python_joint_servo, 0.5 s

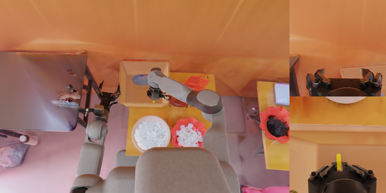R joints 8 81 -79 50 -29 39 -50, 525 -40 24, -4 0 -100, 0 100 0, 10. L joints 76 -73 -27 -116 -17 23 -2, 539 207 279, 96 -15 -26, -15 -99 1, 88. Camera 80 26 1328, 34 0 -94, -1 -100 0
right.servo_j([0.141, 1.406, -1.386, 0.870, -0.500, 0.685, -0.873])
right.gripper.move(0.010)
left.servo_j([1.328, -1.276, -0.469, -2.022, -0.299, 0.398, -0.031])
left.gripper.move(0.088)

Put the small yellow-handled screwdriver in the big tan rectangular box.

right.servo_j([0.150, 1.414, -1.418, 0.869, -0.486, 0.680, -0.855])
right.gripper.move(0.000)
